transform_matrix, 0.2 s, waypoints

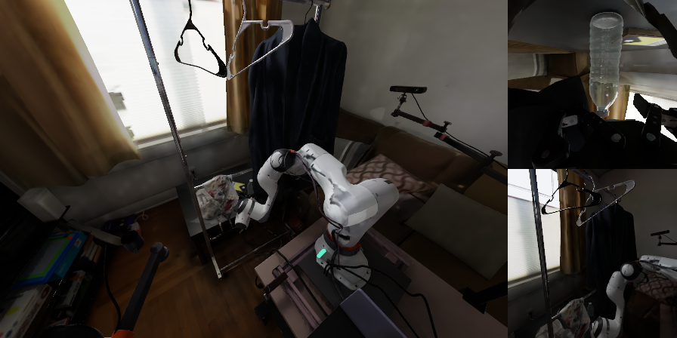R 656 3 142, 74 -66 -14, 67 75 -1, 84. Camera -107 489 1069, 65 -44 -62, -56 -83 0
matrix: -0.113 0.665 0.738 0.656 0.087 0.747 -0.660 0.003 -0.990 -0.010 -0.142 0.142; gripper: 0.084

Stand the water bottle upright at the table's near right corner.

matrix: -0.089 0.684 0.724 0.654 0.073 0.729 -0.680 -0.001 -0.993 -0.007 -0.115 0.134
